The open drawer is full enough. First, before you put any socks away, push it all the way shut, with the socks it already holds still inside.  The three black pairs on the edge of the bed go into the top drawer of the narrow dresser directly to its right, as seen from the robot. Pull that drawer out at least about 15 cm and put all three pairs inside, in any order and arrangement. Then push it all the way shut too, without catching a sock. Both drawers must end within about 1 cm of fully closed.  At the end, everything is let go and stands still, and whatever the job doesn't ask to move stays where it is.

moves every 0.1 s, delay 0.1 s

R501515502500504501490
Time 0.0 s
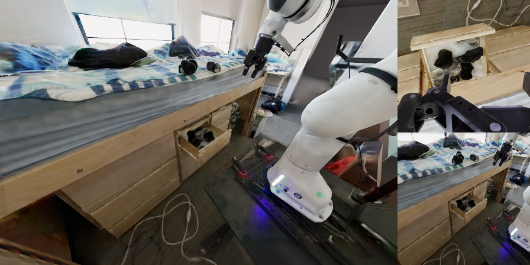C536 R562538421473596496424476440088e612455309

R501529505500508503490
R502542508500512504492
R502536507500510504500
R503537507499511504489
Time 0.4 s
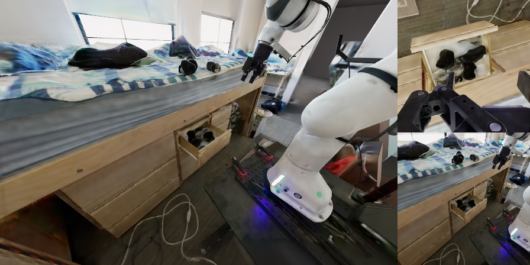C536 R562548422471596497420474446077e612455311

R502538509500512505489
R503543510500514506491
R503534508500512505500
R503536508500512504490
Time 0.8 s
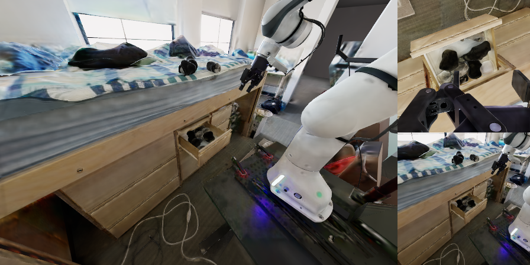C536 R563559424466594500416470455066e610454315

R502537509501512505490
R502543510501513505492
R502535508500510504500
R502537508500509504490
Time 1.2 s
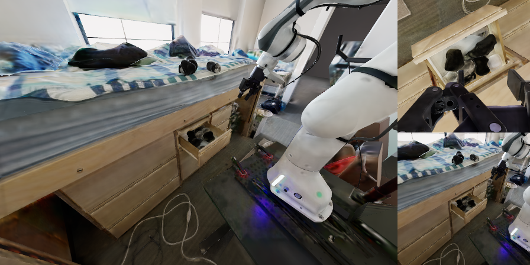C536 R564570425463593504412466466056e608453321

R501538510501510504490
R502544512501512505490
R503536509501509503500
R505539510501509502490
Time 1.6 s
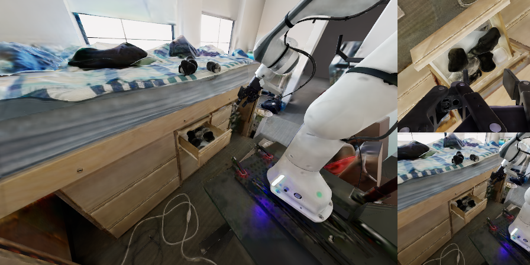C536 R564581427458591508411461477046e604452329

R504540511501510502490
R505545512501512503489
R506537510501508501500
R508539513501508500489
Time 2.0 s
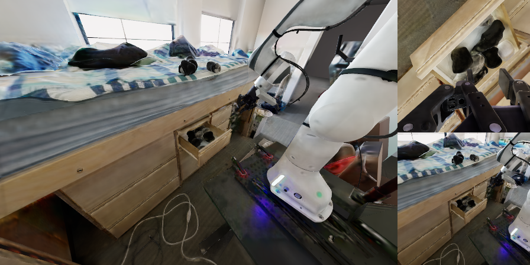C536 R564593428455588512411456488036e597453339

R507540517501510501489
R506545519502512502490
R506537516501508500500
R505540516501507500490
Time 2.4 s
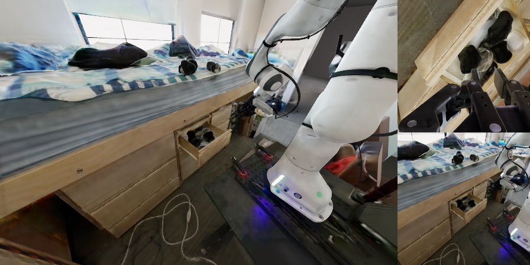C536 R565604430454587518412453498026e586456350

R503542517501508502489
R501547518501510504491
R503539515500508502500
R505541516500508502490
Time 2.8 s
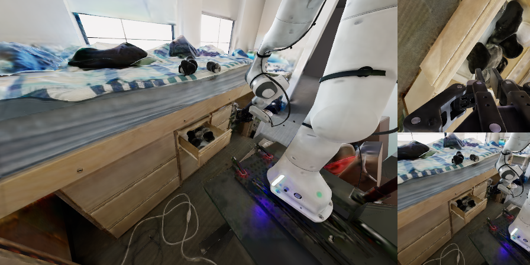C536 R565615432453586522413451507015e575462360

R504543517501509503490
R503547518501511505492
R504539515501508503500
R504542514500508504495
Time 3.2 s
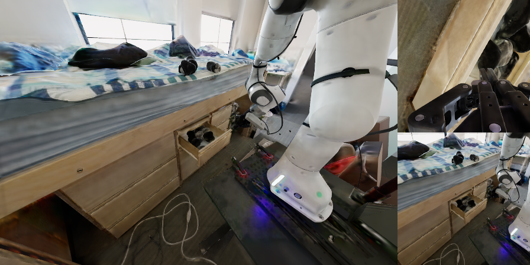C536 R566627434453584526416448517005e568470370

R501543515500508505495
R500547515501510506500
R501538513501507505500
R501541512500507505500
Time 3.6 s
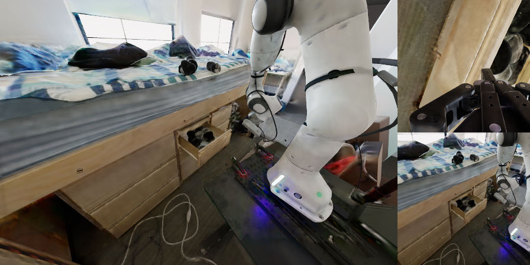C536 R566638435451582529421444525000e563480379

R499543513500507507500
R498547514500509508500
R499539512500507506500
R499541512500507507500
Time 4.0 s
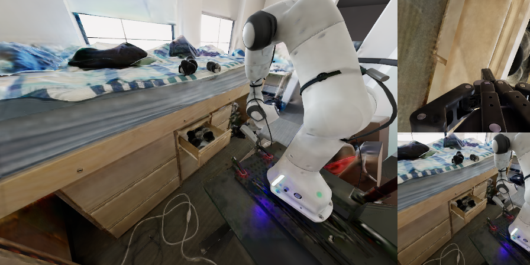C536 R565650437448579532427439532000e561490387

R496543514500507508500
R494546515500509510500
R496538513500507508500
R491530518501506507500
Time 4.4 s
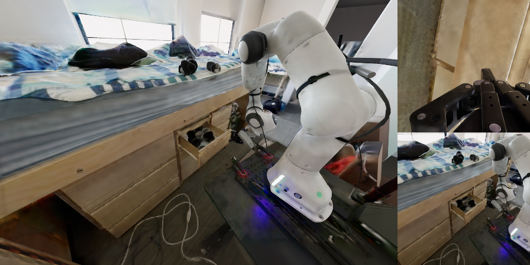C536 R564661438444575534434434537000e562501394

R485522524502505507500
R478512530502504506500
R475507532502503506500
R471503536504503507500
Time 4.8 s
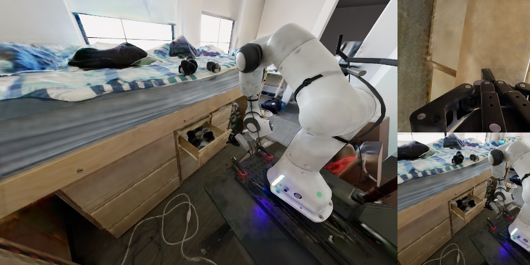C536 R559666444441572537439430537000e562508397

R469501539505503509500
R468500540506503510500
R465500544507502512500
R463499546508502513500
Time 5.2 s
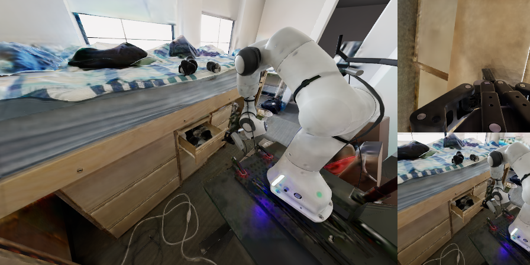C536 R551666452436566540444425535000e562512398

R461499547508502514500
R470499539507502512500
R469498539507502512500
R468498541507502512500
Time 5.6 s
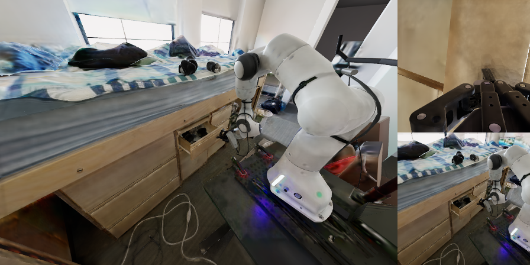C536 R542667461430557543452418530000e563518400

R464497545508503513500
R470497538506503511500
R469497540507502512500
R469497540506502512500
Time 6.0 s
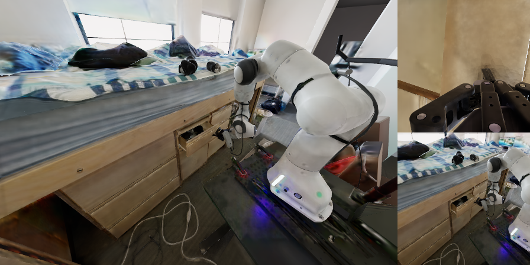C536 R534667469426548547459412525000e564524401

R469496540507502512500
R472496536506502511500
R476496533505502509500
R479496529503502507500
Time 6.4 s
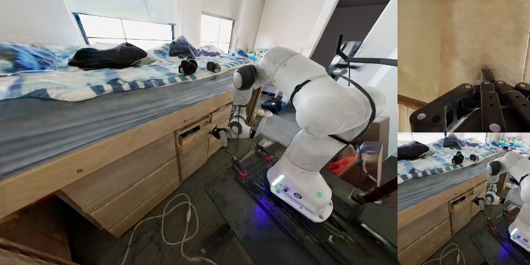C536 R527667476422540549466408520000e565529402

R482496526502502505500
R487496522502502504500
R489496520501502503500
R490496519501503503500
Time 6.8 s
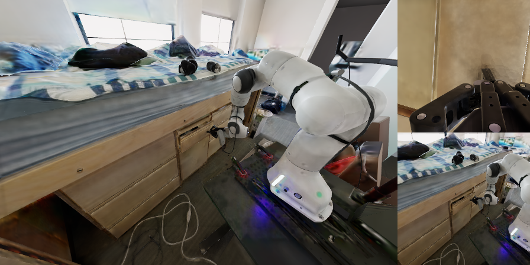C536 R523667480421537549468407519000e565533402

R490496519501503503500
R489496520501503502500
R489496520501502502500
R490496519500502502500
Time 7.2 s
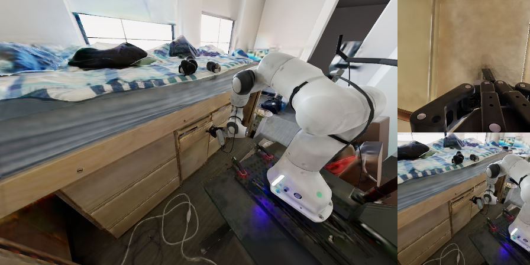C536 R521667482421536549469407518000e565534402

R492496517500502502500
R494496514
R496497512
R497497511
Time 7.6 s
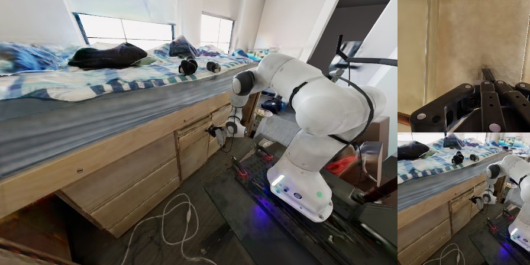C536 R520667483420535549470406518000e565535402

R497497511
R497497511
R497497510
R498497509
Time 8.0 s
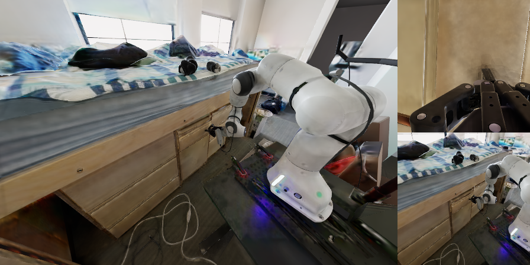C536 R519666484420535549470406518000e565535402

R499497507
R500498505
R501499503
hold
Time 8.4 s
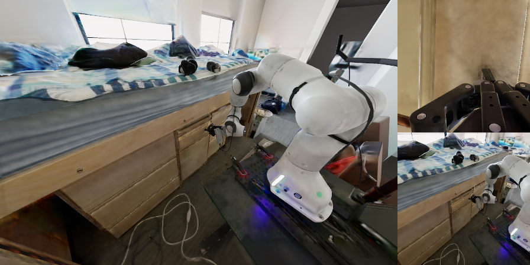C536 R519666486421534550471406519000e565535402

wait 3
R498501500
R496501503
R495501504
R493501505
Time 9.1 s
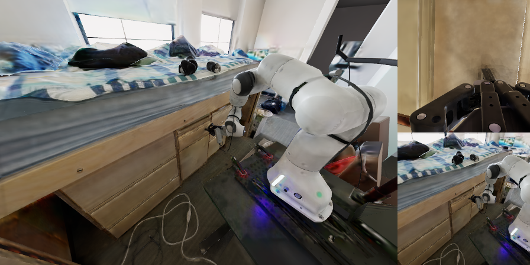C536 R519666487421534551472406519000e565536402

R492501506
R492501506
R492501506
R492501507
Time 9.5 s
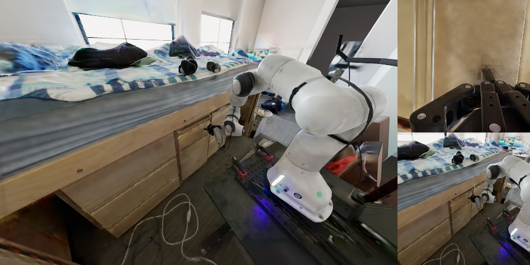C536 R517666488421534551472406519000e565537402

R491500507
R500500500
R500500500
hold
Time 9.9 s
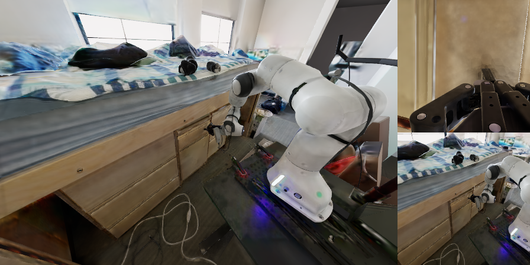C536 R517666488421535551471406519000e565537402

hold
R513493503500500500514
R526486505
R537480507500501501500
R540474513501501502496
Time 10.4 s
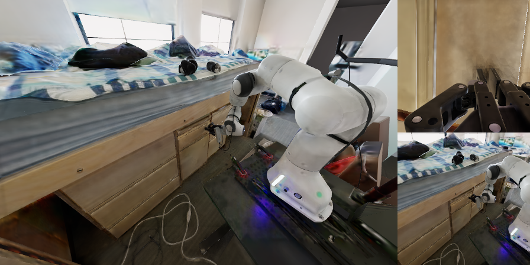C536 R522665491422534553472406519014e567536403

R538471515502502503495
R534470515502502504500
R529470517502503505507
R526471519502503505506
